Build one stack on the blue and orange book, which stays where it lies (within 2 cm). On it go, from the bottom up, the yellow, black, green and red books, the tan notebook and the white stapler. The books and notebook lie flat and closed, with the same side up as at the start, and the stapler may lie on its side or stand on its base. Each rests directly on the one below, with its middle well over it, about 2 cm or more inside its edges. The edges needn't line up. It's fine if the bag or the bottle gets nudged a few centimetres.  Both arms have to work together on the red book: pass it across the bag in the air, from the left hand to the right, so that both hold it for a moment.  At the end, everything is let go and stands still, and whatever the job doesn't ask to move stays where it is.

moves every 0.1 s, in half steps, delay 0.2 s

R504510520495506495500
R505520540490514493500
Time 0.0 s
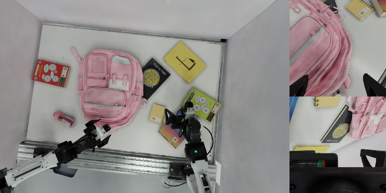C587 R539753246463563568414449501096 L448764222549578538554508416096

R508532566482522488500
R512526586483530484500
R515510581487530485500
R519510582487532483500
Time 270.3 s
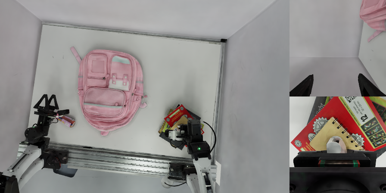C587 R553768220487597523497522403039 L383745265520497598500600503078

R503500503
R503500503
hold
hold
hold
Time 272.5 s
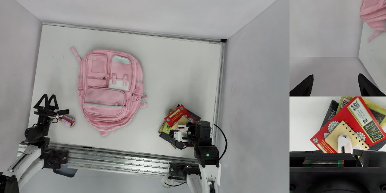C587 R559751224489596526492525404064 L383745265520497598500600503078

R540472570498512501500
R529474552501510502500
R529474550500510500500
R532474553500512500500
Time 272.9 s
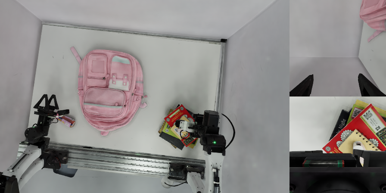C587 R565750234490596525485523404064 L383745265520497598500600503078

R540470570502514501500
R534478553500512500500
R529480544498512501500
R523478537498512501500
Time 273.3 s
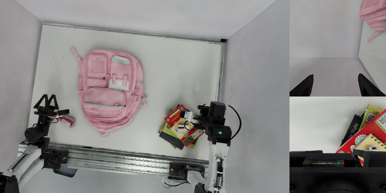C587 R570748243491596526481524405064 L383745265520497598500600503078

R524474541500512500500
R525480537500514500500
R520484526498512501500
R514484513498510501500
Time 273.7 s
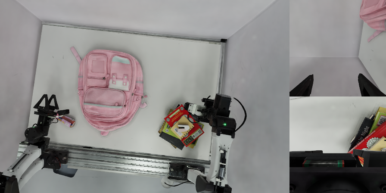C587 R574747251492596527478524406064 L383745265520497598500600503078

R511484511498510501500
R511484509498510501500
R511484511498510501500
R512484513498510501500
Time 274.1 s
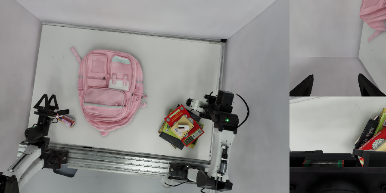C587 R576746254493596527476524406064 L383745265520497598500600503078

R511484511498510501500
R511484511498510501500
R508486506498508501500
R504488501498508501500
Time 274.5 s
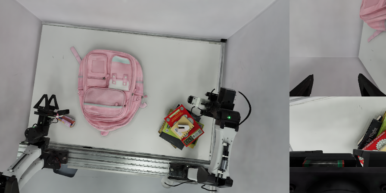C587 R578746256493596527474524406064 L383745265520497598500600503078

R503488497498508501500
R501488496498506501500
R501488498498506501500
R501488498500506500500
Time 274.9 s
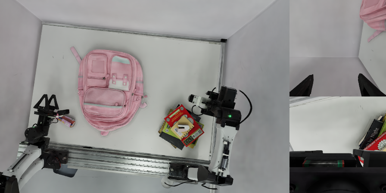C587 R578746257493596526473523407064 L383745265520497598500600503078

R501488498
R501494496
R501496498
R502494499
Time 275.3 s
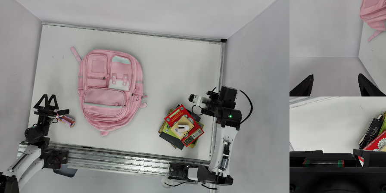C587 R578745257493596526471523407064 L383745265520497598500600503078

R502496501
R502496501
hold
hold
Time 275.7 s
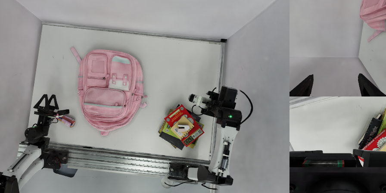C587 R578745257493596526470523407064 L383745265520497598500600503078

hold
hold
hold
hold
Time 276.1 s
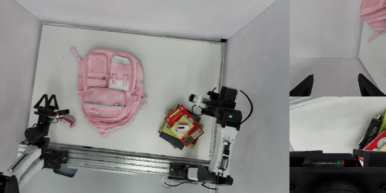C587 R578745257493596526470523407064 L383745265520497598500600503078

hold
hold
hold
hold
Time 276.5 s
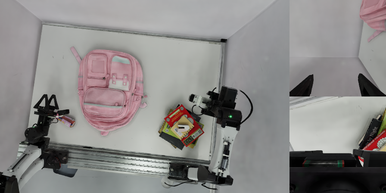C587 R578745257494596526470523407064 L383745265520497598500600503078

hold
hold
hold
hold
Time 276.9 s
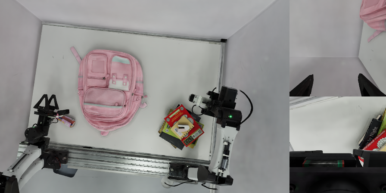C587 R578745257494596526470523407064 L383745265520497598500600503078

done
